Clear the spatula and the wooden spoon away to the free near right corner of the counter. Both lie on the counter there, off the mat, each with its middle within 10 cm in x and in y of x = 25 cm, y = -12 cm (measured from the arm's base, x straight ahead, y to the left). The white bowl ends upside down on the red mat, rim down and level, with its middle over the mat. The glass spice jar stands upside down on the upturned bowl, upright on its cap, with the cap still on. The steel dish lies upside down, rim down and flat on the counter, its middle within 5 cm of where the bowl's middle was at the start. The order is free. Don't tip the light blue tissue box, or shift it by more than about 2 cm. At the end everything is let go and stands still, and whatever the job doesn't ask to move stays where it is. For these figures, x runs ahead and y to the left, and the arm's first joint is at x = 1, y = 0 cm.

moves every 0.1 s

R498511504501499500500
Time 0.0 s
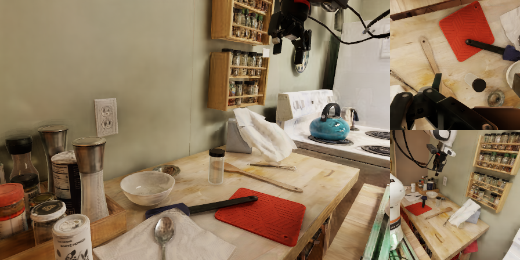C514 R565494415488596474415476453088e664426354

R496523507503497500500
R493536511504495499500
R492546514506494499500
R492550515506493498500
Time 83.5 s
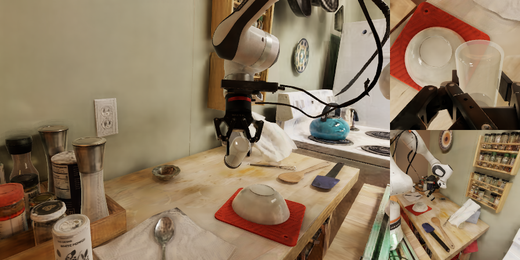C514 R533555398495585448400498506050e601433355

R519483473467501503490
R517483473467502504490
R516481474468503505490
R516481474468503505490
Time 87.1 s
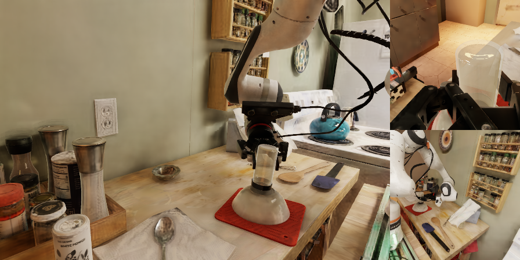C514 R547556382485527405401502516050e582445377

R500510499500500495490
R499509499500500496490
R498506499499500497537
R498504498499500497537
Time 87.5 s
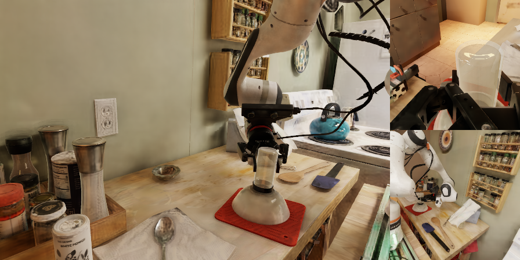C514 R547558382486528405401504516054e580447377

R498504498500500497537
R498504498500500497528
R498504499500500498520
R498504499500500498511
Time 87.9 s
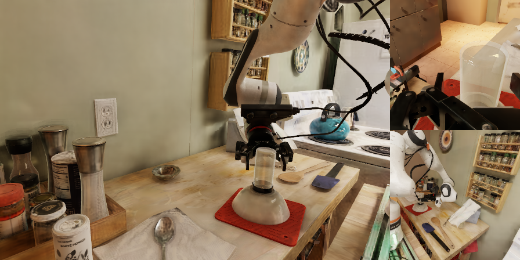C514 R547558382486528405401506516084e580447377

R499503500
R499503501
R499502502
R499501501
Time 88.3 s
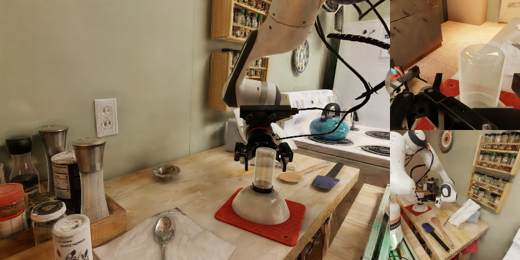C514 R547558382486527405402507516086e579448377

R500501501
hold
hold
hold
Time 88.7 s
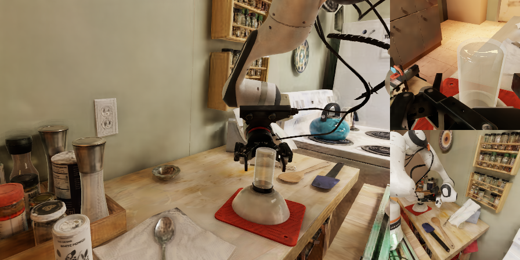C514 R547559382486528405402507516086e579448378

R502496511
R503493522
R505489536502501502500
R507486546504501504500
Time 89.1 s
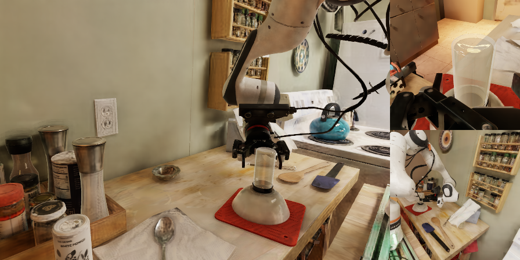C514 R546558388484529406402505519086e580448380

R510486541504500504500
R506487540508500509500e503497506
R502488538511499513500e506493501
R492493535515500517500
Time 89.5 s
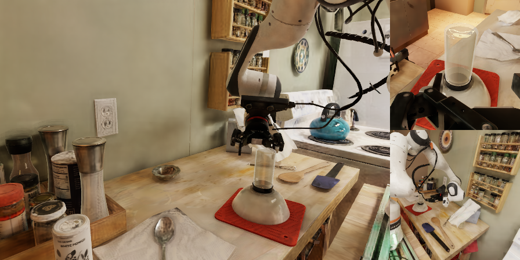C514 R545556399478534409403498523086e580447383

R482500533518500518500
R472504528519501519500
R467506523520502520500
R465508521520502520485
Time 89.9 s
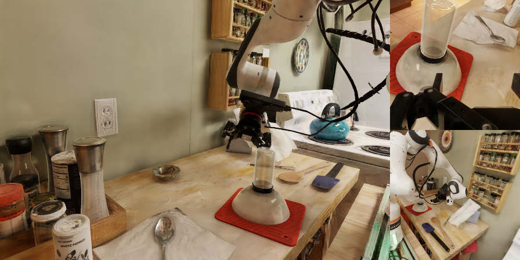C514 R538558410469546417405478523086e582446382

R465508521520502520485e501498483
R465508522520503520476e499500484
R466509524521503519486
R468511525521502519475
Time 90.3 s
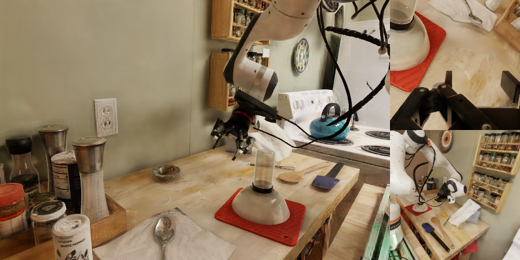C514 R524561418454555430414454520061e582445379

R469513525522502518482
R469515525522502518479
R468517525522502517488
R468518524522501517486
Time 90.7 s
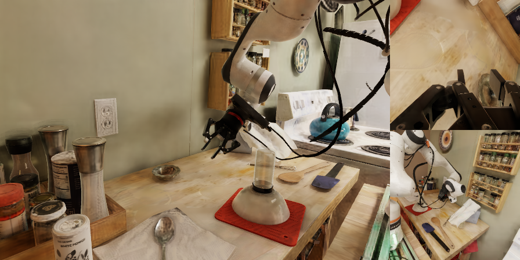C514 R513563426441558444425436513036e580447376

R467519524523501516495
R467521524524501516500e483522484
R468521522523501514500e482524484
R477519516518500510500
